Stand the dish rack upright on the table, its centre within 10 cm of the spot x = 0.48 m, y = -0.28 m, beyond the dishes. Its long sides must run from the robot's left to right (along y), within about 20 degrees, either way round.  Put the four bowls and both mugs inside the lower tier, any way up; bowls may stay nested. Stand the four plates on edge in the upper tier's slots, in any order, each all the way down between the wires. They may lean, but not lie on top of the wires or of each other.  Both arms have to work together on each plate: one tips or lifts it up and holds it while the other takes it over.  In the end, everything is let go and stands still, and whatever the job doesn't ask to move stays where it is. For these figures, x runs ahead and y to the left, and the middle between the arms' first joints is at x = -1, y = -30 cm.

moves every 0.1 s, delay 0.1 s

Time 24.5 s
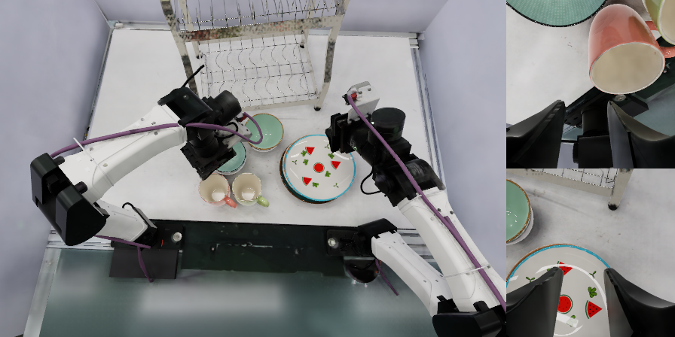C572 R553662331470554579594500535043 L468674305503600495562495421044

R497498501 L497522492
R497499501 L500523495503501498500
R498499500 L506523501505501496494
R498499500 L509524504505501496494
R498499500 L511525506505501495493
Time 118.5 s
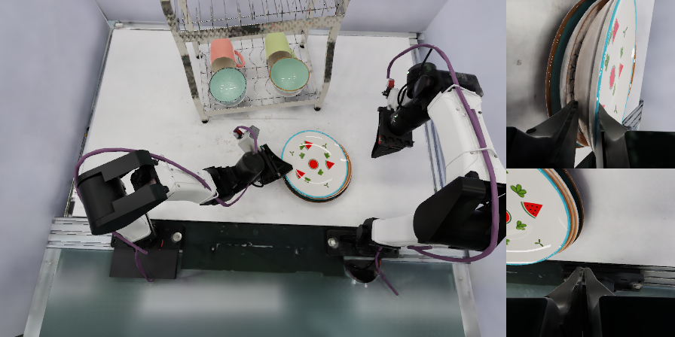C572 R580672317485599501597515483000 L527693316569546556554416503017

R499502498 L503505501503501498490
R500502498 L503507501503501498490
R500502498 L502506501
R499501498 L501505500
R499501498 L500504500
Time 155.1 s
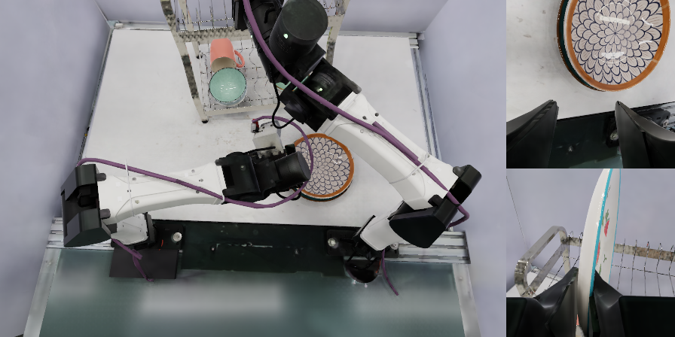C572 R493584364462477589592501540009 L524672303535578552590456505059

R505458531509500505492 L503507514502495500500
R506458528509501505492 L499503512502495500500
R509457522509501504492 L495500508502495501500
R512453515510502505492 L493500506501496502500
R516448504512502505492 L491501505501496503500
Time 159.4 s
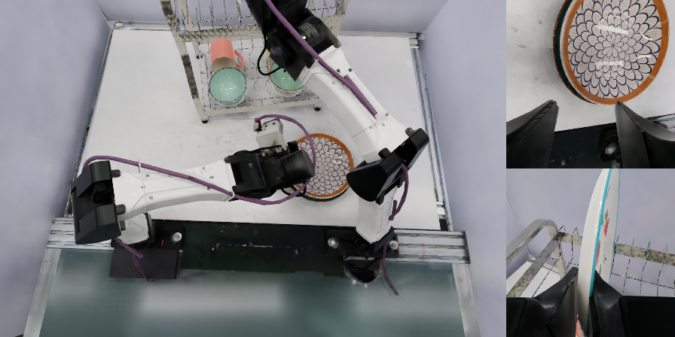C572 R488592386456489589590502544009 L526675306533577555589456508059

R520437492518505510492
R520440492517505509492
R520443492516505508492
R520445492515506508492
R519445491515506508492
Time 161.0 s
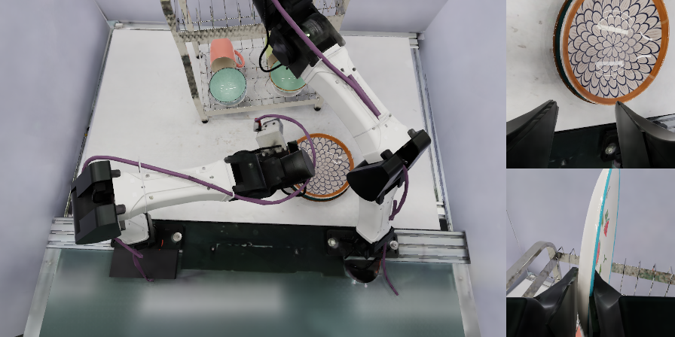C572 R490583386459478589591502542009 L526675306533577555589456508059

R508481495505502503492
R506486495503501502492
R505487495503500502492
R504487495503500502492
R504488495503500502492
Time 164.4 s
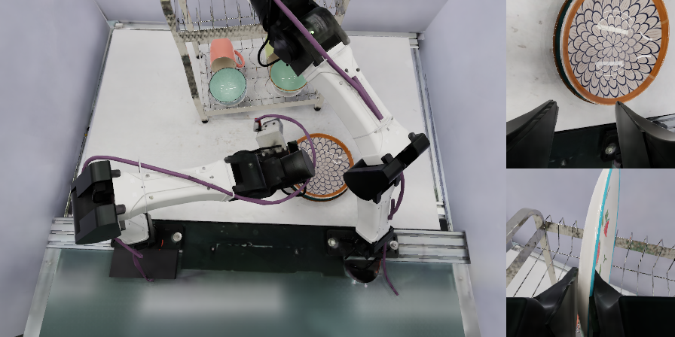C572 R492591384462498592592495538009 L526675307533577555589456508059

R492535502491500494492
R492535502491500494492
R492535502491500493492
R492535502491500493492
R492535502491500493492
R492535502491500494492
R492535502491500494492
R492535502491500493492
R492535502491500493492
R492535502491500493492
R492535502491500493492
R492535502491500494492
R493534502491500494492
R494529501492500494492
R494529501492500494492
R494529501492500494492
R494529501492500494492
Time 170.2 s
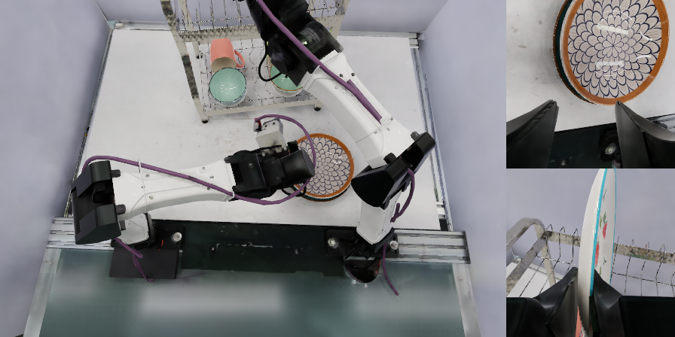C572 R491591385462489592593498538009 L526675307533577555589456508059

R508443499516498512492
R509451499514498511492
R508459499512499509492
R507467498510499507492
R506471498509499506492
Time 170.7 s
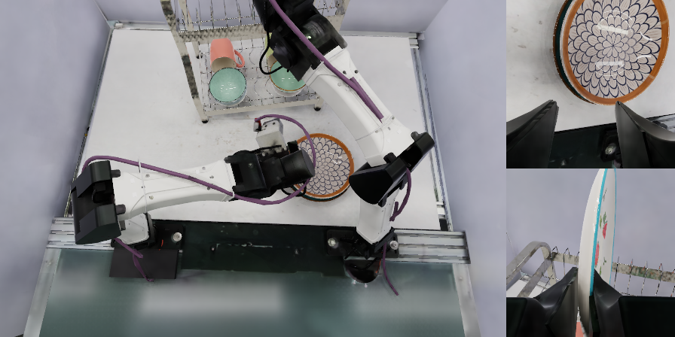C572 R492583385462480590592501539009 L526675307533577555589456508059

R505471498509499506492
R505471498509499506492
R506471498509499506492
R506471498509499506492
R506470497509499506492
R506471497509499506492
R506470497509499506492
R506470497509499506492
R506470497509499506492
R506470497509499506492
R506470497509499506492
R506472497509499506492
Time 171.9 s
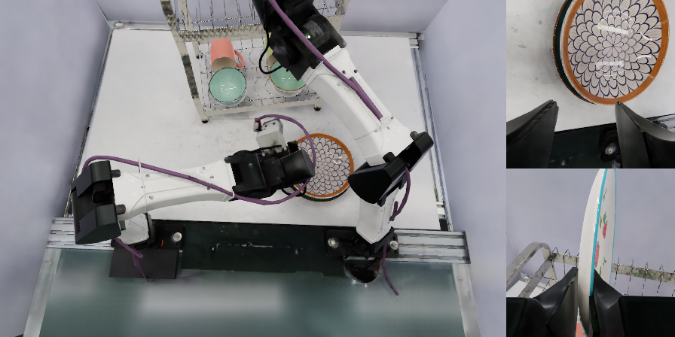C572 R492583385462479590592501539009 L526675307533577555589456508059

R506477498507499505492
R504486499505499503492
R502493499
R500496498
R500497498
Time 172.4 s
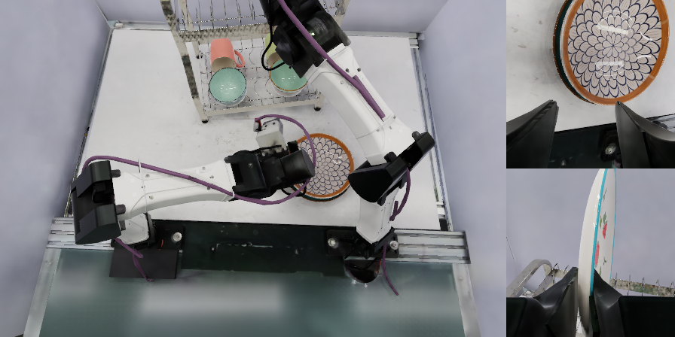C572 R493577385463472588592503540009 L526675307533577555589456508059

R500498499
R500498499
R500498499
R500498499
R496507499498501497492
R491516498494501494492
R488525498491502492492
R486533500489503490492
R484541500487503488492
R483546500486503487492
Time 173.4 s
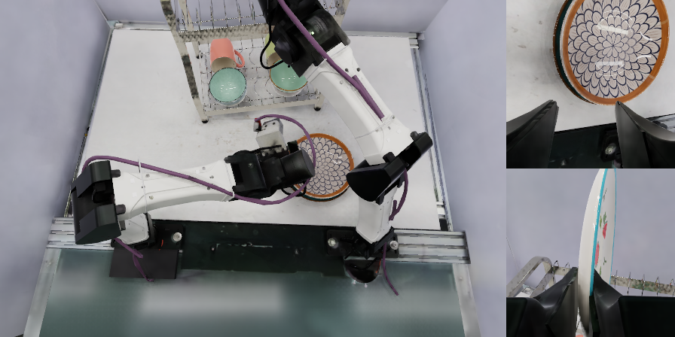C572 R492578385463475589592502539009 L526675307533577555589456508059

R486547501486503487492
R491544501487503487492
R495540501488503489492
R499535500489503490492
R500526499492503493492
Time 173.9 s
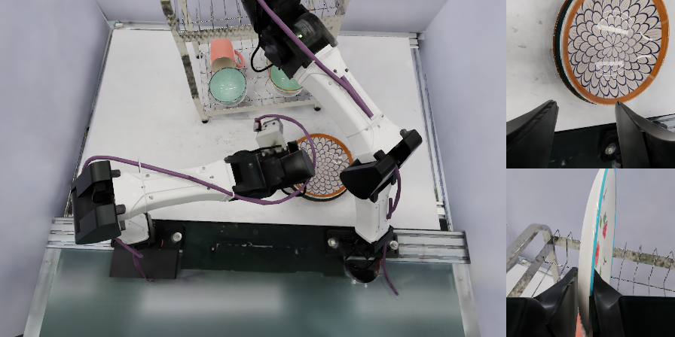C572 R488590386461491592592498539009 L526675307533577555589456508059

R500525499492503494492
R501524500492503494492
R501526500492503494492
R501524500492503495492
R501523500493503496492
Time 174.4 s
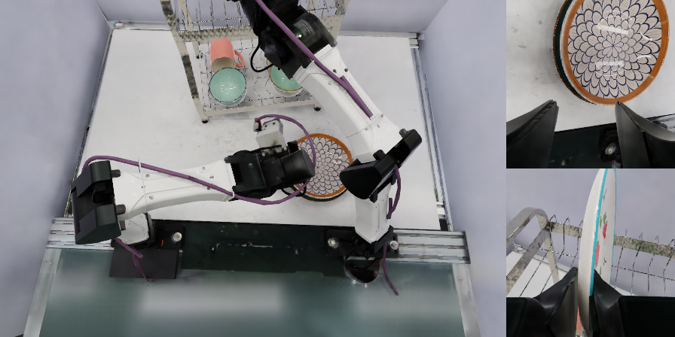C572 R489595386462497592592496538009 L526675307533577555589456508059

R501523501493503496492
R502525501492503495492
R502527501492503495492
R502527501492503495492
R501525501493503495492
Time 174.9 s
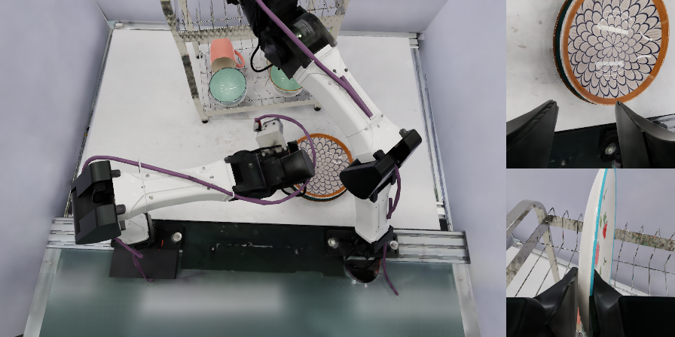C572 R489597386462500593593497538009 L526675307533577555589456508059

R501523501494502495492
R500522501494502495492
R500522501494502496492
R499522500494502496492
R500521501494502496492
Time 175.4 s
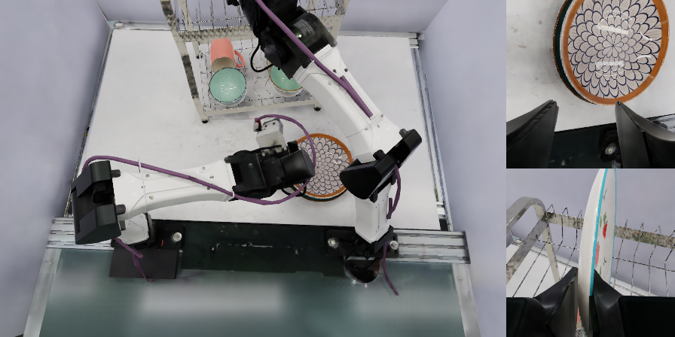C572 R489597386463501593593497537009 L526675307533577555589456508059

R500521501494502496492
R500521501494502496492
R499521500495502496492
R499520500495502496492
R499520500495502496492
R500520501495502496492
R500520501495502496492
R500520501495502496492
R499520500495502496492
R499520500495502496492
R500519501495502496492
R501519502495502496492
R500518502495502496492
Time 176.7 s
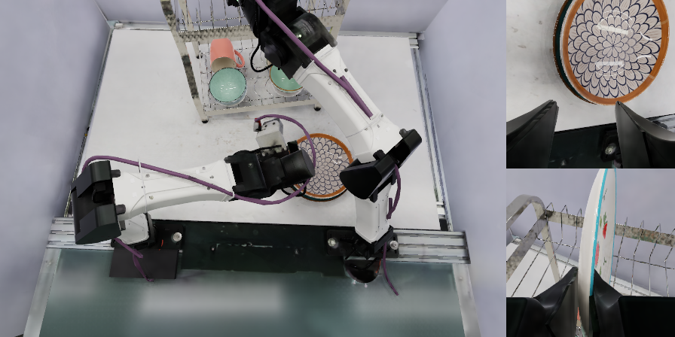C572 R489598386463502593593497537009 L526675307533577555589456508059

R500518501496502496492
R499517501496502496492
R500516501496502497492
R500516501496502497492
R500516501496502497492
R500516501496502496492
R500516501496502497492
R500516502496502497492
R500512501496502497518
R500508501496502497518
R506505487496502497518
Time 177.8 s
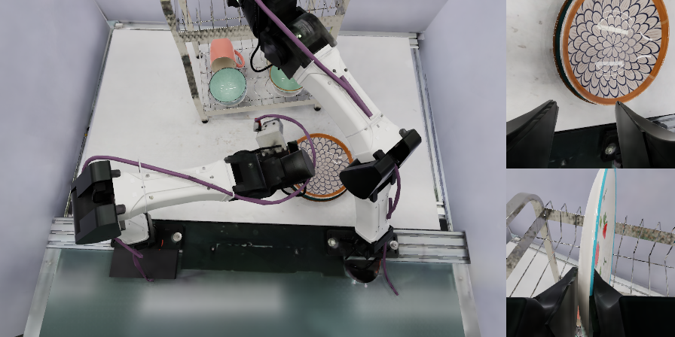C572 R489597386463501593593497537016 L526675307533577555589456508059

R511514475494502494500
R510530475490502491500
R515526466490502491500
R519518462491502492500
R518524469490503491500
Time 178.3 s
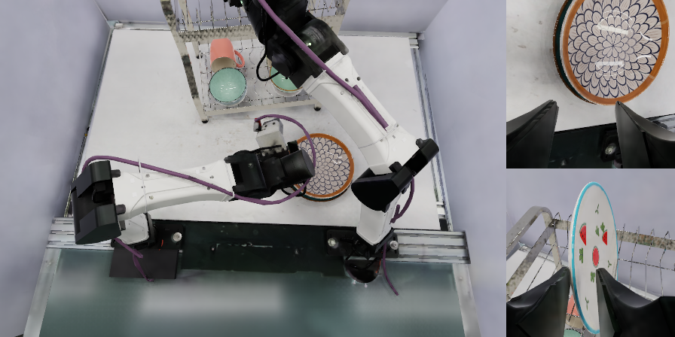C572 R491591378463497593593499537027 L526675307533577555589456508059

R519530467486503491500
R520541466482503490500
R521556465477503487500
R523566463472503485493
R526567461470503485493
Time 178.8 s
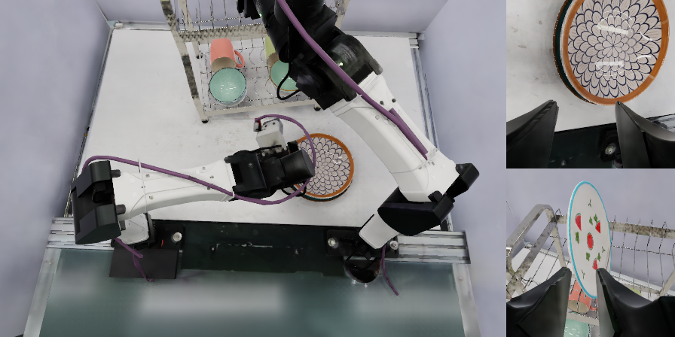C572 R499585365464498593593504536026 L526675307533577555589456508059

R520566472474503485494
R522571470472503484500
R515568478476502484500
R519572472473502483495
R525572467471502483495
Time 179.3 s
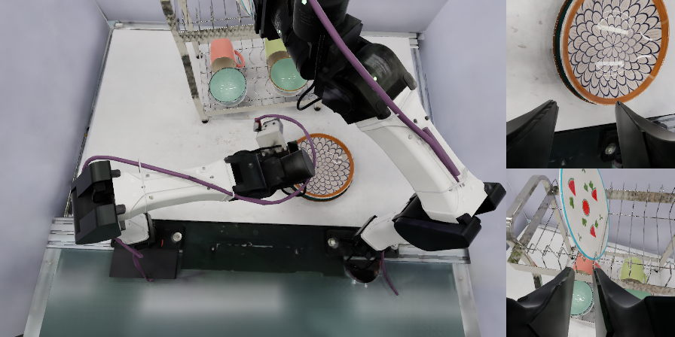C572 R505589355465512593594510534020 L526675307533577555589456508059

R522566471474502484500
R527565466473502484500
R520560473477502485500
R525566469474502484500
R530570466472502484500
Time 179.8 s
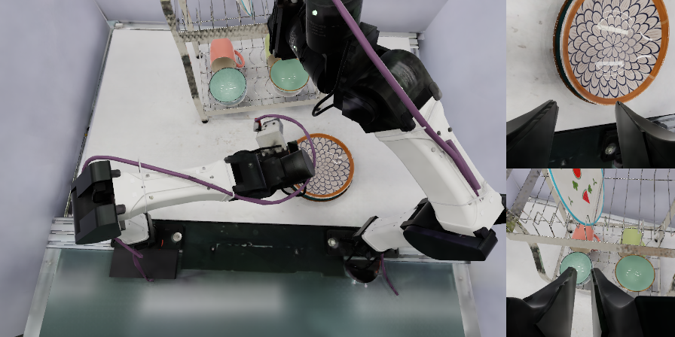C572 R510595348467526591594514530016 L526675307533577555589456508059

R526567470474501484500
R531567468473501484500
R534569469472502484494
R530567474474502484494
R536570473472503484495
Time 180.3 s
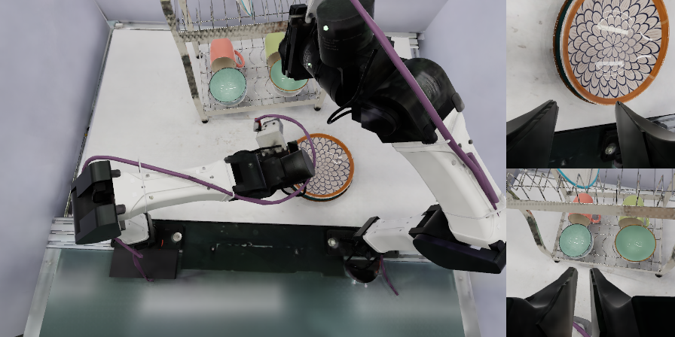C572 R516601340467539586594518528013 L526675307533577555589456508059

R539571471471503485500
R534566474474502485500
R538568473473503486500
R539568473472503486500
R534565476474502486500
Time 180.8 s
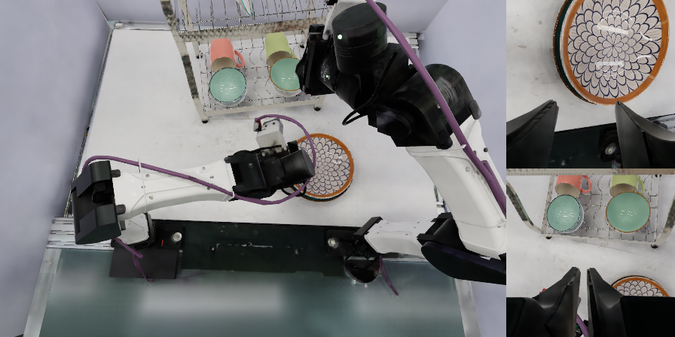C572 R524610335470552580595520523010 L526675307533577555589456508059

R537567474472502486500
R528558475476501487500
R535564474473502487500
R540566472471502488500
R536561473473502488500
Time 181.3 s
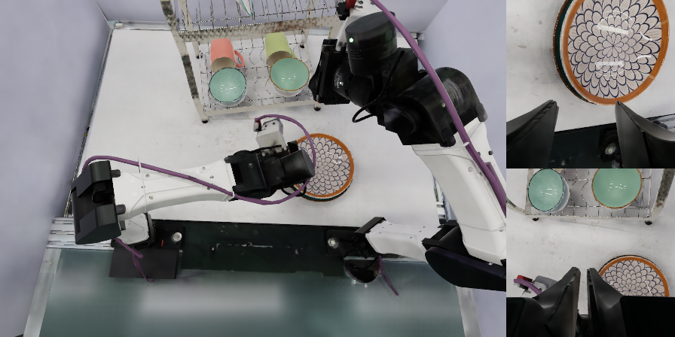C572 R532619334473562574596522517010 L526675307533577555589456508059

R538563471472502488500
R527554470475499489500
R533561469473500489500
R539564468470501489500
R534558468473500489500
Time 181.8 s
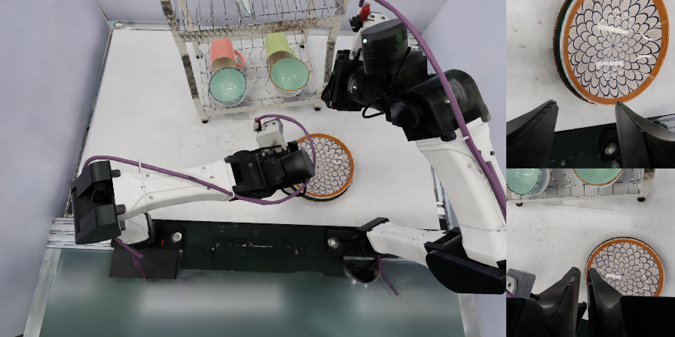C572 R540628333475571566597524510010 L526675307533577555589456508059

R536559466471500490500
R526551466474498491500
R532556463471499491500
R537560462469500491500
R531555462471499492500
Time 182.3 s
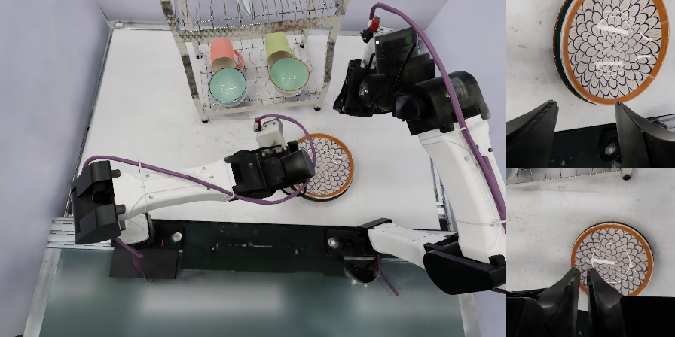C572 R549637332479578558597523504010 L526675307533577555589456508059

R533557459469499492500
R523546459473498493500
R528552458470499494500
R534557456467500494500
R528552457469499495500
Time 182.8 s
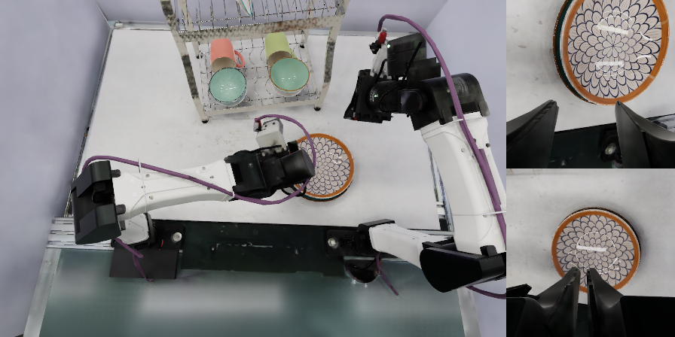C572 R558646331482585550598522498010 L526675307533577555589456508059

R529555455466499495500
R518546457469498496500
R523552455466499497500
R529556452464500497500
R523549452467500498500
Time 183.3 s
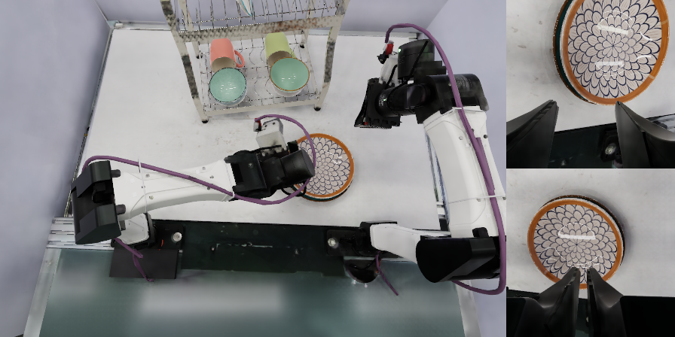C572 R567655330485590540598520493010 L526675307533577555589456508059

R524551450465500499500
R514539452469498500500
R516546450468498500491
R518553449466498500491
R517557448465498501500
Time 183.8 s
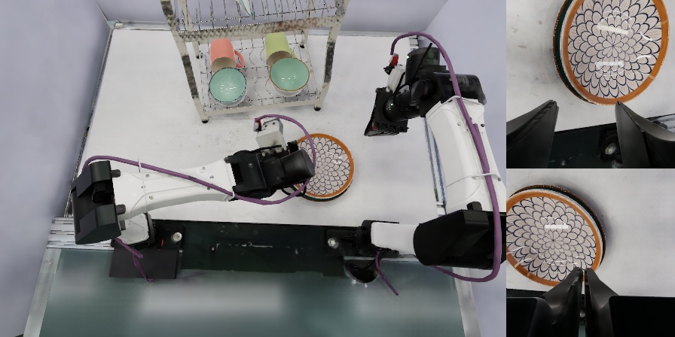C572 R575665328487595529598517487002 L526675307533577555589456508059

R510556452468497501500
R501549455473495502500
R495542456477494502500
R495531457478496502500
R494529458479496502500
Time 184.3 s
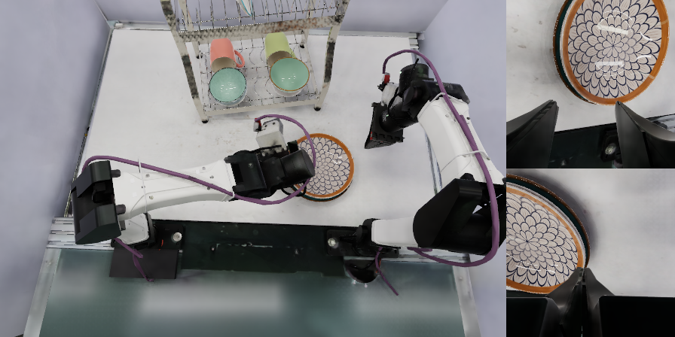C572 R579679326487598517598515486000 L526675307533577555589456508059

R492528457478496502500
R491529454478496502500
R490528453477496502500
R491526453477496501500
R491525453478496501500
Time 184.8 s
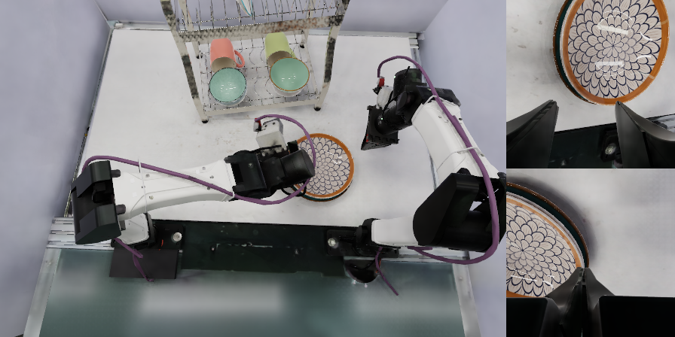C572 R579683327487598518598515488000 L526675307533577555589456508059

R492526453477496501500
R492525451477496501500
R494522452477497501500
R495519451477497501500
R495517451477497501500
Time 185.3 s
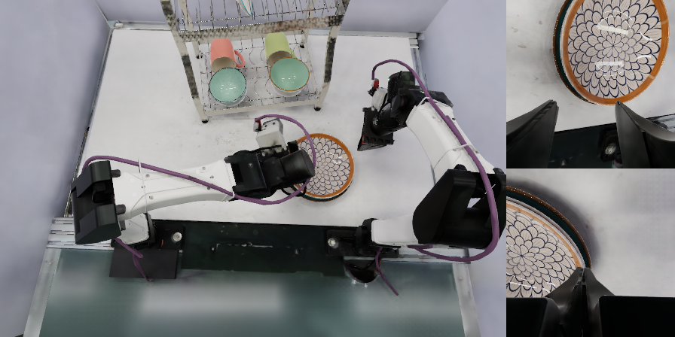C572 R577686327487597518598515490000 L526675307533577555589456508059

R495517450477497501500
R496517450476497501500
R496517449476498501500
R495517449476498501500
R495516449476498501500
R495517449476498501500
R496516449476498501500
R495516449476498501500
R495517449476498501500
R495517449476498501500
R495517449476498501500
R496516449476498501500
R495516449476498501500
R496514452477498501500
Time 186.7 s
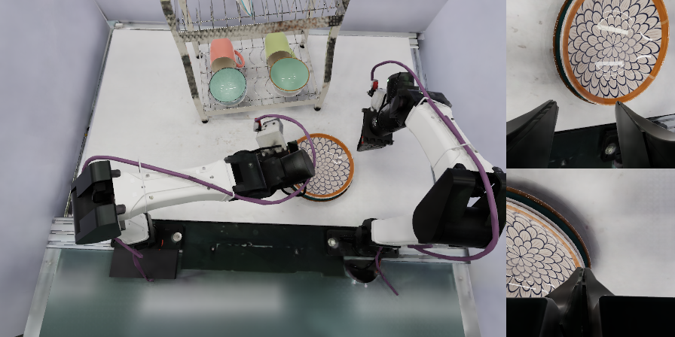C572 R577687327487598517598515490000 L526675307533577555589456508059

R496510455480498501500
R497509456480498501500
R497509456480498501500
R497508457480498501500
R497508457480498501500
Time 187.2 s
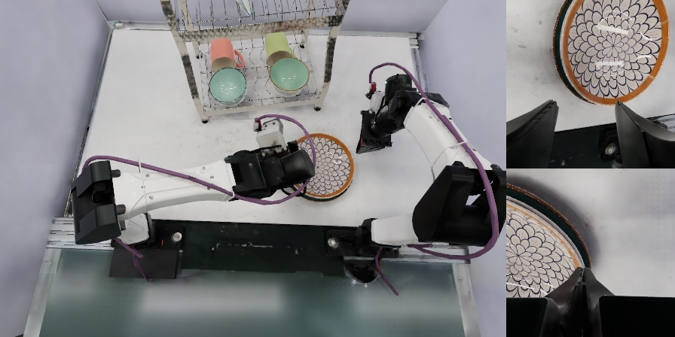C572 R577688326487598515598515491000 L526675307533577555589456508059

R497508457480498501500
R497508457481498501500
R497508458481498501500
R497507459481499501500
R497505461482499501500
R497505462483499501500
R497504463483499501500
R497504463483499501500
R496508461483498501500
R495511460483498501500
R494513458483497501500
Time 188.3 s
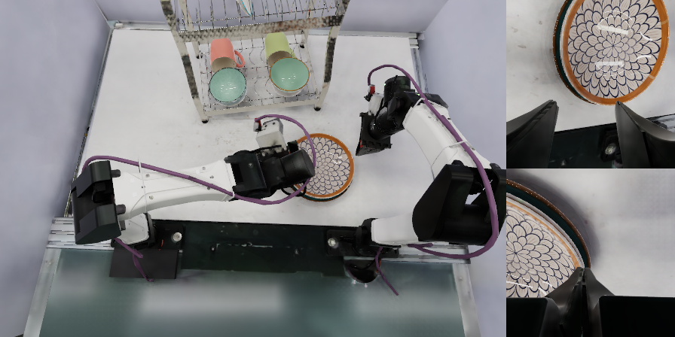C572 R577689324486598513598515491000 L526675307533577555589456508059

R494513460484497501500
R494512463485497500500
R495511465487497500500
R495509466487498500500
R497507467487499500500
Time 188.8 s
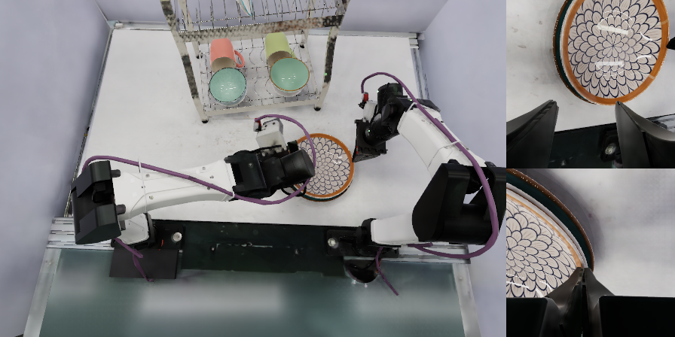C572 R575693321486599509599515493000 L526675307533577555589456508059

R498503469487499500500
R499503470487499500500
R499503470487499500500
R498503469487499500500
R498503469487499500500
R498503469487499500500
R498503469487499500500
R499503469487499500500
R499503470488499500500
R499502472488499501500
R499502472488499501500
R499502472488499500500
R498505472488499500500
R498508473488499500500
R497511472488499500500
R496513472488498501500
R492514472488497501500
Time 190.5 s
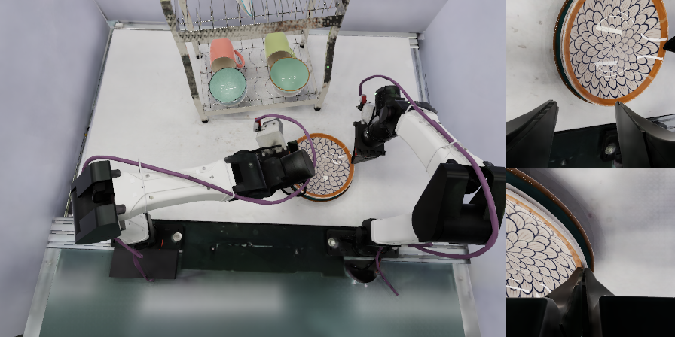C572 R575694320486599508599514494000 L526675307533577555589456508059

R490515472488495501500
R489515472488495500500
R488515472488495501500
R487515471488495502500
R485516470487495503500
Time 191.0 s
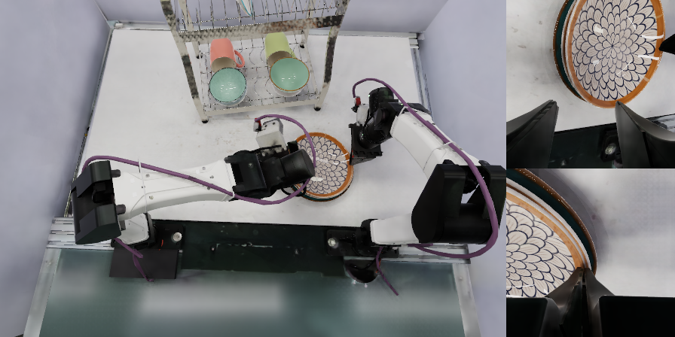C572 R574696320490599508599511499000 L526675307533577555589456508059

R483516470487495505500
R481516470486496505500
R487514471486498504500
R493510475487500503500
R496507478489501502500
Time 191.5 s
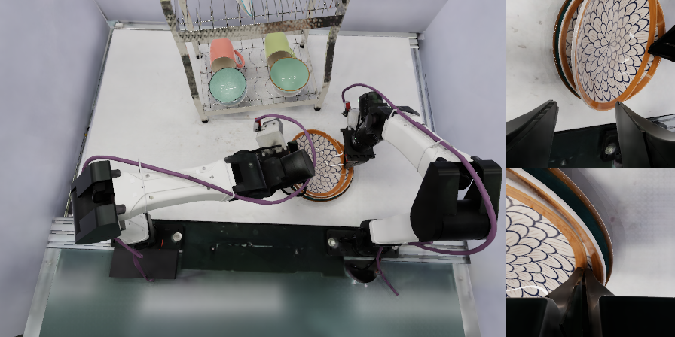C572 R570699318488599505599512505000 L526675307533577555589456508059

R497506478490501502500
R497506478490501502500
R497505478490501502500
R498505479489501502500
R498505479489501502500
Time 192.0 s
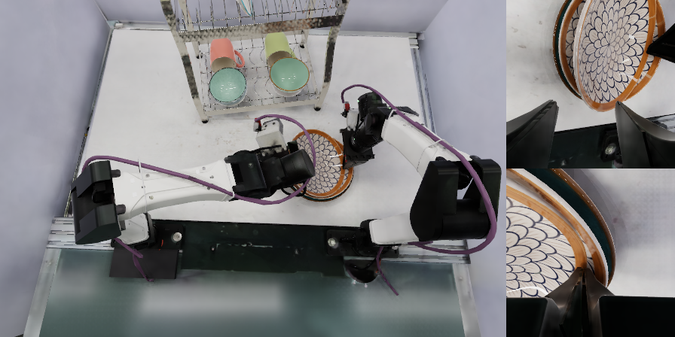C572 R570699318487599505599513505000 L526675307533577555589456508059

R498505479489501502500
R498505479489501501500
R498505479490501502500 L505506505
R498505479490501502500 L510513511
R498505479490501502500 L513520516500500500496
R498505479489501501500 L515524519
R498505479489501502500 L514522518501502499486
R498505479490501502500 L512519516501502497488
R498505479490501502500 L510520514501503497479
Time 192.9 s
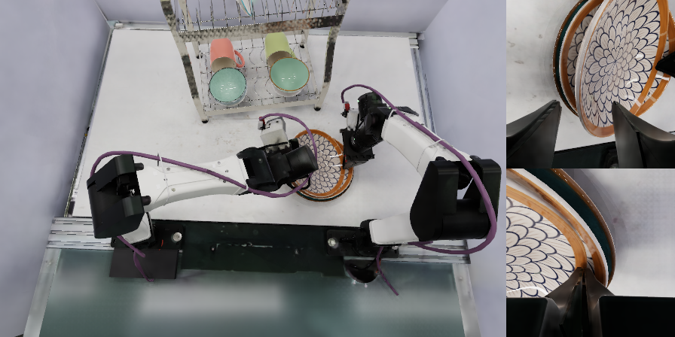C572 R570699318487599505599513505000 L528683312530578556590458511049

R498505479489501501500 L506524513500503498487
R498505479489501502500 L504520508500503500481
R498505479490501502500 L504514503499503500489
R498505479490501502500 L504506499500503499492
R498505479489501502500 L503504498500503499500
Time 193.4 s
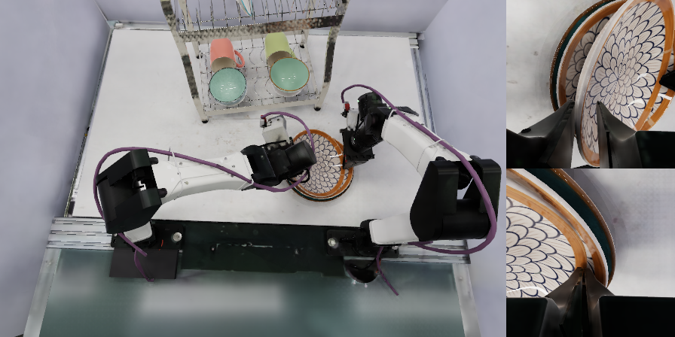C572 R570699318487599505599513505000 L530688316531577556589456510022

R498505479489501501500 L502504498
R498505478489501501500 L501504497
R498505479490501502500 L501504497499503500490
R498505479490501502500 L501504497499503500490
R498505478489501502500 L501504497499502500492
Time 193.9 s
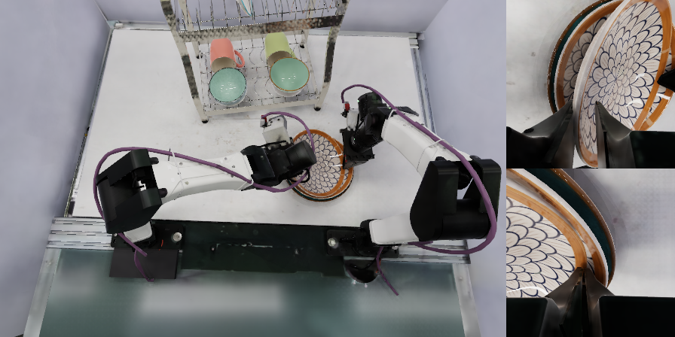C572 R570699318487599505599513505000 L530689317531576556589456510017

R498505479489501501500 L504502498
R498505479489501502500 L504501498
R498505479489501502500 L504501498
R498504479490501502500 L504501498499502499487
R498505478490501501500 L504501498499502499487
R498505479489501502500 L506500498500502498493
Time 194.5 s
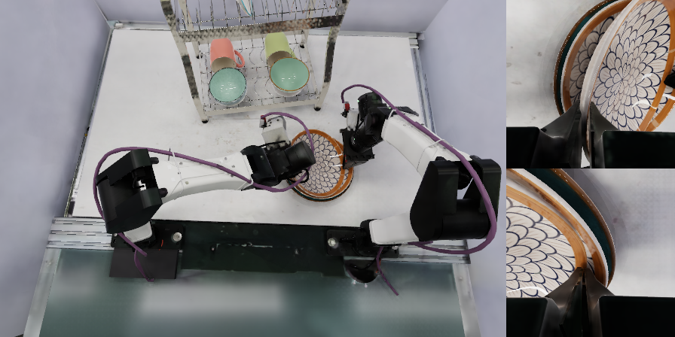C572 R569699318487599505599513505000 L529689316530577556590458509006

R498505479489501501500 L508499499500502496500
R498505479490501501500 L508499499500502496500
R498505479490501501500 L508499499500502496500
R503491479493499501500 L508499499500501496496
R507476479496498501500 L508499499499501496496
R512463479500496500500 L508499499500501496496
R511464481500497500500 L509497499500502496496
R507454481505494500514 L504483500499504499496
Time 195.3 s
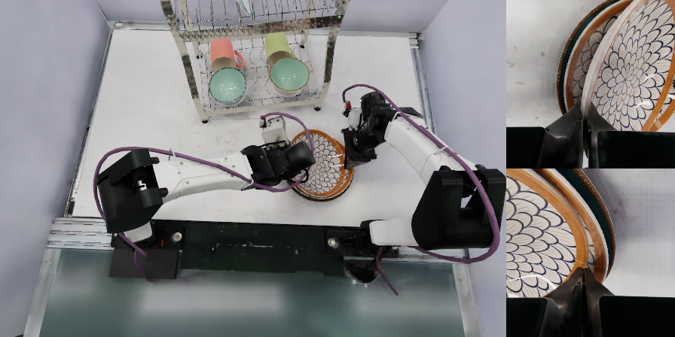C572 R570695316487599509599513508000 L528690316529578556591459509004

R502448481509492499508 L500469501499505501496
R490448477514490499513 L494456502498507503496
R480449475518489498500 L490446504499508504496
R472460473517488497514 L486439509500508503496
R473471471514491496510 L483434512501509501496
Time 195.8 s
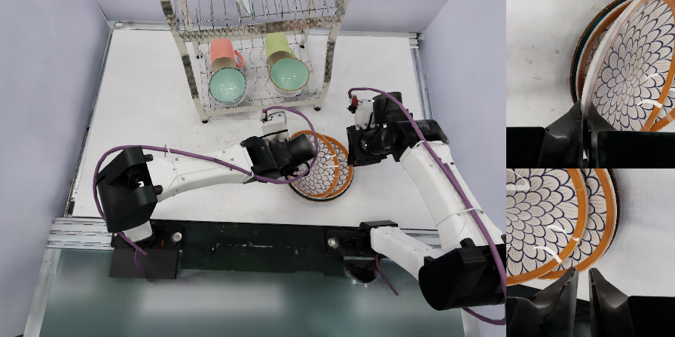C572 R566677313485594531597508524014 L524686317523583551595470506004

R485486475507497496507 L489438511502507497496
R488491476507499496511 L486438512503507496496
R488490479509500495510 L483440513503508496496
R489491482509500495507 L486446511503508496496
R487486484512499496510 L482444514503508496496
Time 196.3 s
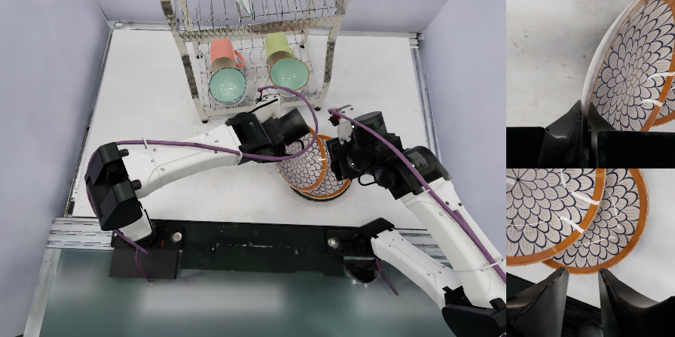C572 R554669307480586546592500540032 L515675321517587547598480501004

R488485488514501496510 L480443516503508496496
R491488490513502496508 L485446513503508495496
R489485491515501496510 L482445513504508496496
R490483494517503496509 L480444513504509497496
R493485496516503496507 L483449509503509496496
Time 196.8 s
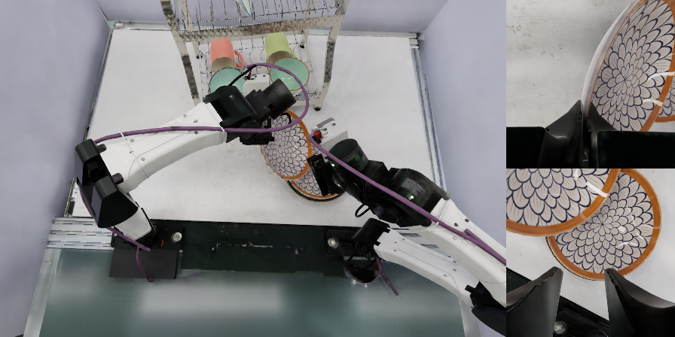C572 R544663301475577558586491550047 L505666328513589544599487496004

R490484497518502497507 L480447511503509497496
R490482500520503498507 L477449512503509498496
R492484502518503498505 L480453509503509497496
R488485501521501498505 L489463505503507496496
R487486502523501498505 L498475500503505495496
